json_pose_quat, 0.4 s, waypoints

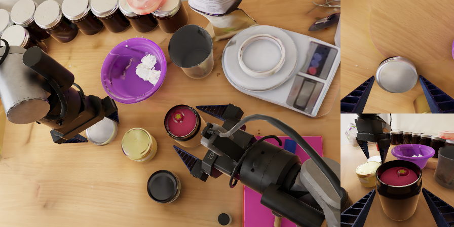R 327 -22 42, 43 88 -21, 90 -44 0, 94. L 325 197 15, 0 0 -100, 53 -85 0, 87. Camera 163 -205 740, 26 30 -92, 9 -95 -28
{"right": {"position": [0.327, -0.022, 0.042], "rotation": [0.333, -0.660, -0.410, -0.534], "gripper": 0.094}, "left": {"position": [0.325, 0.197, 0.015], "rotation": [0.000, -0.961, -0.277, 0.002], "gripper": 0.087}}

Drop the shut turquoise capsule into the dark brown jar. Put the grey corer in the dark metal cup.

{"right": {"position": [0.303, -0.069, 0.068], "rotation": [0.333, -0.662, -0.406, -0.535]}, "left": {"position": [0.327, 0.203, 0.076], "rotation": [0.024, -0.984, -0.175, 0.025], "gripper": 0.084}}
